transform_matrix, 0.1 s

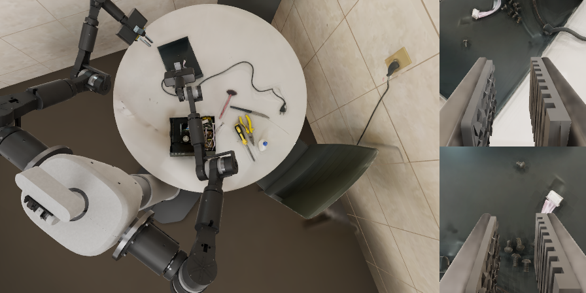R 628 199 71, 51 54 -68, 72 -69 -1, 15. L 629 368 139, 5 -71 -71, -100 -7 -1, 15. Camera 298 -293 1338, 10 7 -99, 58 -81 0
right matrix: 0.471 0.722 0.507 0.628 0.484 -0.692 0.536 0.199 0.738 -0.007 -0.675 0.071; gripper: 0.015
left matrix: 0.044 -0.998 0.054 0.629 -0.706 -0.069 -0.705 0.368 0.707 -0.008 -0.707 0.139; gripper: 0.015

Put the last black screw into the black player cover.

right matrix: 0.431 0.722 0.541 0.640 0.472 -0.692 0.546 0.168 0.769 0.020 -0.639 0.111; gripper: 0.014
